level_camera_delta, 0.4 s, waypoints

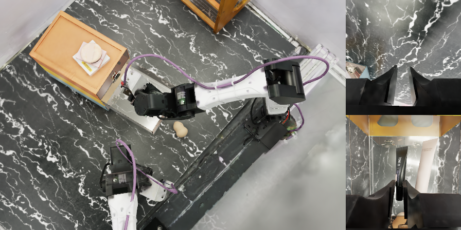R -96 1145 287, -62 68 39, 52 -1 85, 17. L -139 1174 72, 11 98 14, -31 16 -94, 22. Camera 1264, 0 98 20, 100 0 0

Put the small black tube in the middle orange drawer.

R491513502501500503484 L500500500500500500499
